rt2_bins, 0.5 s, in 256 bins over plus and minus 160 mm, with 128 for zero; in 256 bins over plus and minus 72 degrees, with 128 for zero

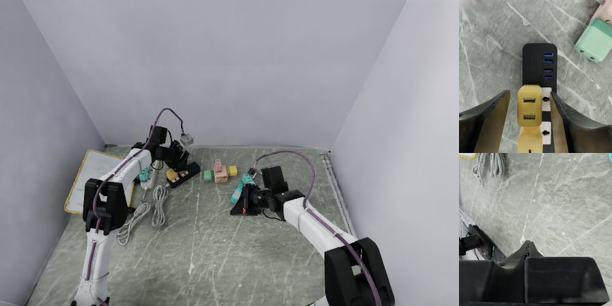R 318 -82 148, 30 74 -61, 26 -68 -69, 0. L 583 143 72, 47 -53 -70, -75 -66 0, 49. Camera -61 -64 864, 67 0 -74, 1 -100 1

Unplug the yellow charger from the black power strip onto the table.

0 128 128 128 128 128 128 255 128 128 128 128 128 128 121
